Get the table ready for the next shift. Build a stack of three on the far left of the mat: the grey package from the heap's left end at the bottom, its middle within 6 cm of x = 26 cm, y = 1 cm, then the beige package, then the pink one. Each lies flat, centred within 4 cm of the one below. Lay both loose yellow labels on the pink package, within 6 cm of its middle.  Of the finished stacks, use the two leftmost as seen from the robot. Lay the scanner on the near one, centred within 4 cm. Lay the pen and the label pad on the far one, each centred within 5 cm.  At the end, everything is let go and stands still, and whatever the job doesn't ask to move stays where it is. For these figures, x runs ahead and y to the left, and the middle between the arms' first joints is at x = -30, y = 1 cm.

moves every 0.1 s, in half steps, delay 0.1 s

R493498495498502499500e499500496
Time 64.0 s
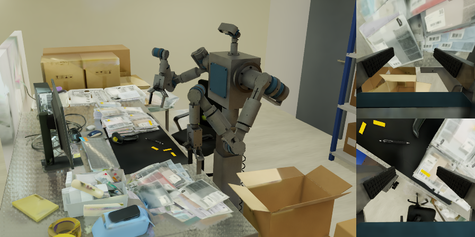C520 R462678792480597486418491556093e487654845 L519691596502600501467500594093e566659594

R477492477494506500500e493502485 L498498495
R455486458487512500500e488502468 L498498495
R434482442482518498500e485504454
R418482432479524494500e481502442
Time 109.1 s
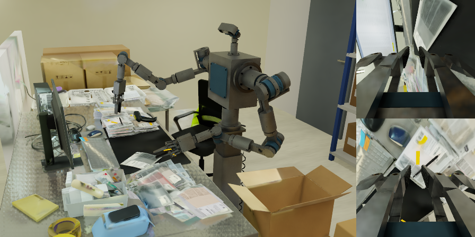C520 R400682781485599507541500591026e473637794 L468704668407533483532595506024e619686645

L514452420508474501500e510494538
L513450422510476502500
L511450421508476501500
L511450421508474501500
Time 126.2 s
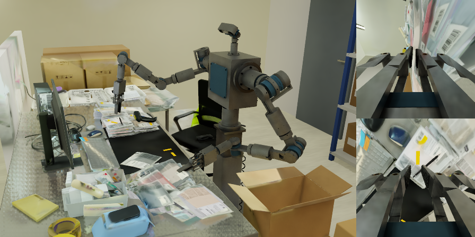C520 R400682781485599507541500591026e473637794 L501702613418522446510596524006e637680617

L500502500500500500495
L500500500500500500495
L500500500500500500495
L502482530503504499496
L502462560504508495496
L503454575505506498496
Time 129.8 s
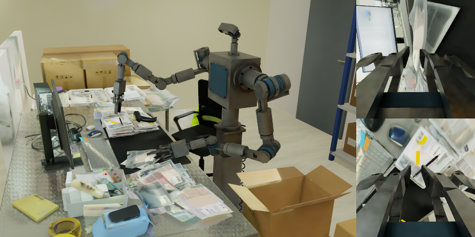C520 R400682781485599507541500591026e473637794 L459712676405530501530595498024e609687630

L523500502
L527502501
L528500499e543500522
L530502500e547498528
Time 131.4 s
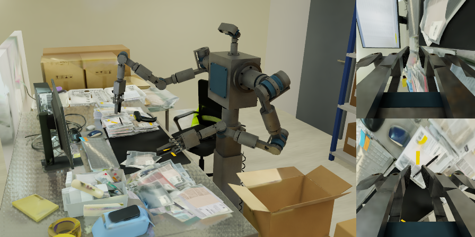C520 R400682781485599507541500591026e473637794 L474695656408533477531594514024e627685650

L517444412508466501500
L517444412508466501500e454502522
L516444414508466501500e438506507
L516440414506468500500
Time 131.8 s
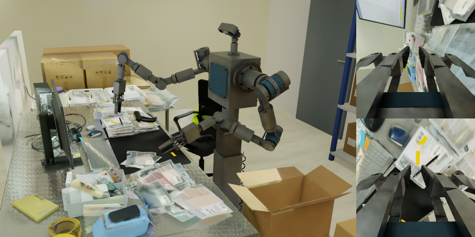C520 R400682781485599507541500591026e473637794 L478683637417535456525593527024e621684659

L508466454504482499500
L502492490e485502495
Le493504485
hold
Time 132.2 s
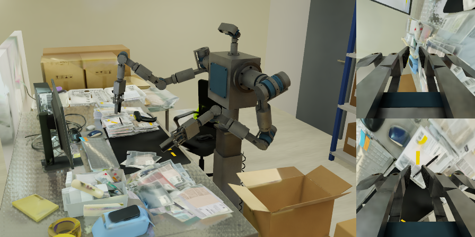C520 R400682781485599507541500591026e473637794 L480677628423537448522592532024e614684661

hold
hold
L498516489501498498500e493504489
L497556461506492489500e478508467
L499592427511484483500e458512445
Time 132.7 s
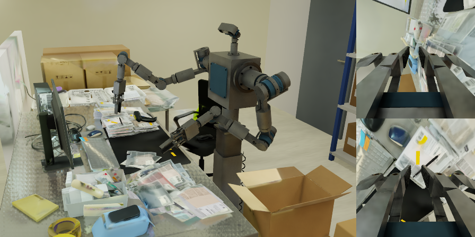C520 R400682781485599507541500591026e473637794 L479678628423537448522592533024e613684660

L506598402511478481500e450510431
L510582402511478481500e453506436
L507550432507484488500e466502458
L503516475501494496500e487500483
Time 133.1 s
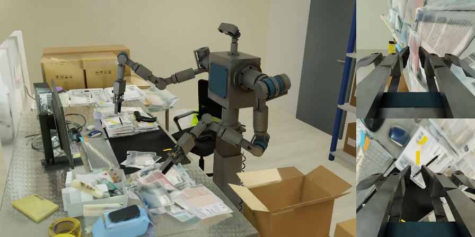C520 R400682781485599507541500591026e473637794 L481699608439553441529584545024e604686647

L499502496
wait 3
L500502500
L500504500
L502504501e494502468
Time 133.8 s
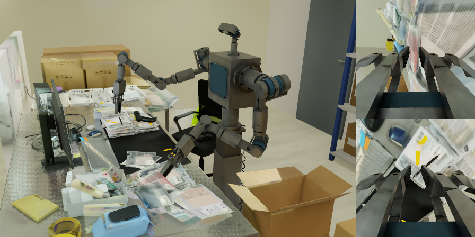C520 R400682781485599507541500591026e473637794 L481700606441554440529584546024e602686644

L502504501e492502459
L498504499
L499506502
L500504500
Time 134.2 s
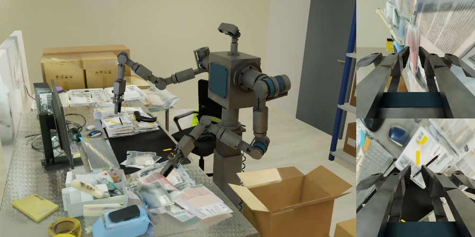C520 R400682781485599507541500591026e473637794 L481701606441554440529584546024e602686640

L500504500e496500477
L501506503e493500472
L500500500
L500500500
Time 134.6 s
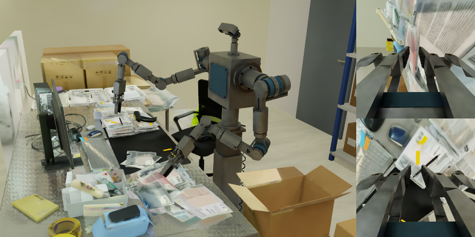C520 R400682781485599507541500591026e473637794 L481702606441553440529584546024e601686637

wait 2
L500504500
L499506502
L510502508
L521498514
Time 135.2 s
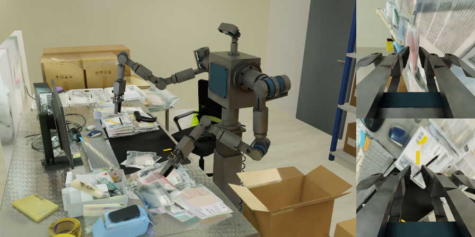C520 R400682781485599507541500591026e473637794 L481702606440553440529584546024e601686636

L524498517
L524500515
L524500515e515502499
L524498515
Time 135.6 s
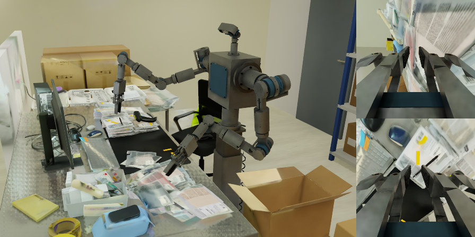C520 R400682781485599507541500591026e473637794 L486701610440553440529584546024e604687638

L517498511
L508484503
L499472496
L520464516489504513500
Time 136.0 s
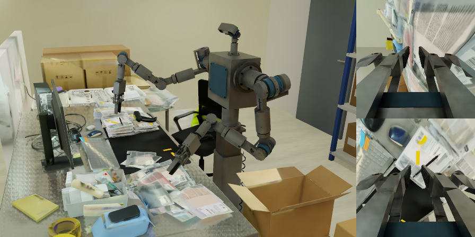C520 R400682781485599507541500591026e473637794 L489700611441554440530584546024e608687638

L539456540480508525500
L549460546476508525500e600496504
L547456547476508525500e600490513
L548460549476510525500
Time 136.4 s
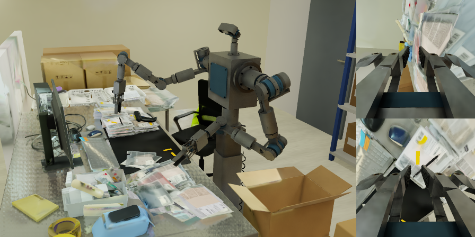C520 R400682781485599507541500591026e473637794 L497690619430534437515593533024e620687637

L547458547476510525500
L527478527485506512500e545490504
L506496506e527494520
hold
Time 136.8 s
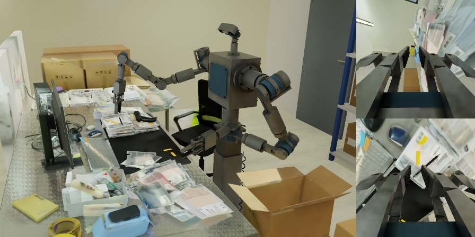C520 R400682781485599507541500591026e473637794 L504683626423515438504598520024e633684635

hold
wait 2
L495534509503506499500e512496491
L492600523509518493500e535488474
L498614523510518489500e538486471
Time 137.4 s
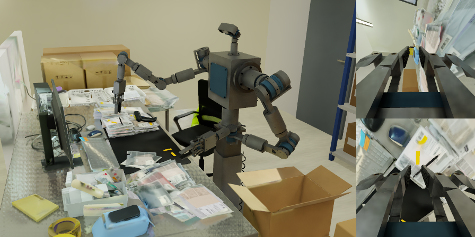C520 R400682781485599507541500591026e473637794 L503689628421517441505597522024e635684635

L503558510505508493500e517492487
L502512501
L500500500
hold
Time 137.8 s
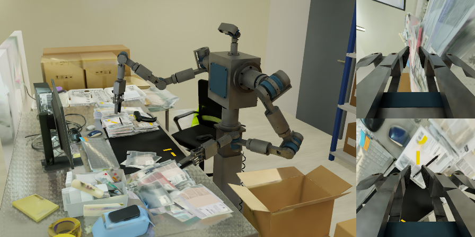C520 R400682781485599507541500591026e473637794 L503701630419523446511596525024e639682632

hold
L484506486e489502490
L451516459e468508478
L446514455e464508476
L474504478e483504488
L495500496
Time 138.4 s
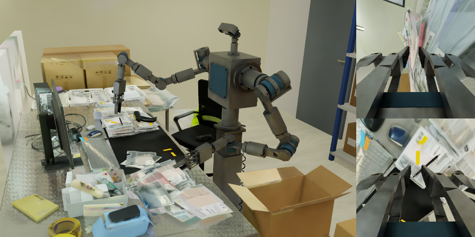C520 R400682781485599507541500591026e473637794 L496703623419523446511596525024e634683629

hold
hold
hold
L500500500500500500476
L500500500500500500476
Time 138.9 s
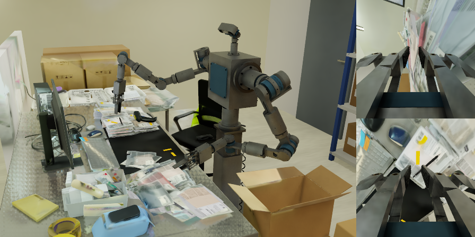C520 R400682781485599507541500591026e473637794 L495703623419523446511596525024e634684629

L500500500500500500488
hold
hold
hold
L500482530503506499496
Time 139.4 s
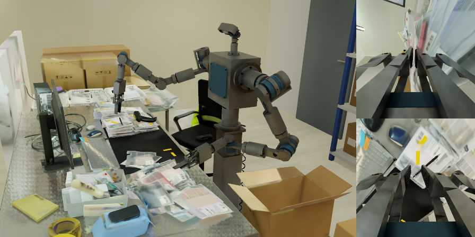C520 R400682781485599507541500591026e473637794 L495702622419522446510596524004e634684630

L502462560506510496496
L503454575504510499497e521498559
L503452580501510503497e525496571
L505450580495514513497
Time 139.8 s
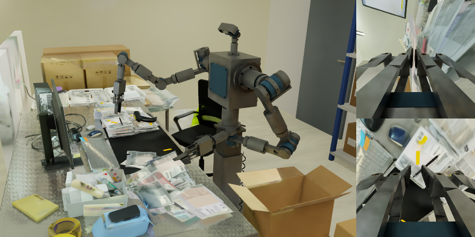C520 R400682781485599507541500591026e473637794 L495695636415525453513596526003e636683635

L503444580490516526497
L501468545490510516497e516494504
L500492511e516494514
hold
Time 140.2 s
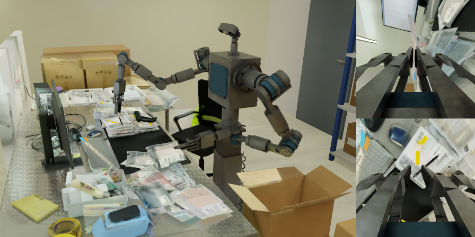C520 R400682781485599507541500591026e473637794 L496687648410513459504598521003e639683638

hold
hold
L482506521498508499497e485504495
L435530574494524498497e445516480
L389554626489540496497e397526467
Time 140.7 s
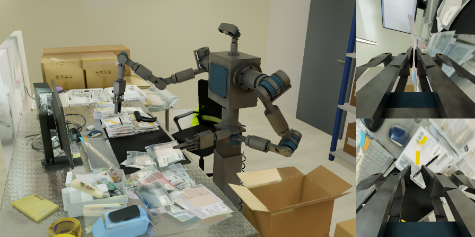C520 R400682781485599507541500591026e473637794 L492689653408513464506598520003e636683637

L368570642485550495497e367522456
L371576621482546491497e362510452
L394568583482536491497e378500460
L431540543487522495497e422494474
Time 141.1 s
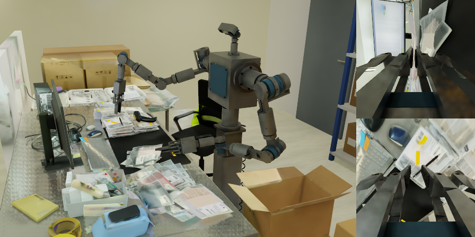C520 R400682781485599507541500591026e473637794 L467705680401516495516599505003e612687629

L474512514494508498497e469496491
L495500502
hold
hold
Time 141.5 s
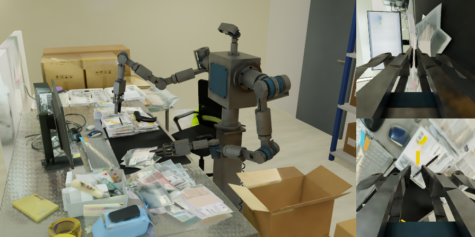C520 R400682781485599507541500591026e473637794 L461709683402518500518598500003e604686627

hold
L500502500501500492522
L501506498500500483522
L500508500502498482516e531506549
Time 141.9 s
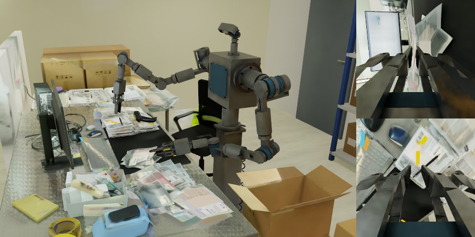C520 R400682781485599507541500591026e473637794 L461709683403522501522597498015e604686628

L502508501503498480500e533506563
L515506501504500489500
L525504501
L530504500e549500530
